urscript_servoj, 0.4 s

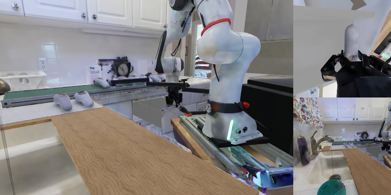R joints -73 31 -12 -125 13 132 -119, 43 -445 -89, 2 38 -92, -40 85 34, 59. Camera 400 591 237, -16 -96 -22, -99 17 0
servoj([-1.2806, 0.5388, -0.2020, -2.1756, 0.2298, 2.2998, -2.0752])
rq_move(84)

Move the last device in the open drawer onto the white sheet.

servoj([-1.2668, 0.4149, -0.2312, -2.1446, 0.2041, 2.1498, -2.0055])
rq_move(200)
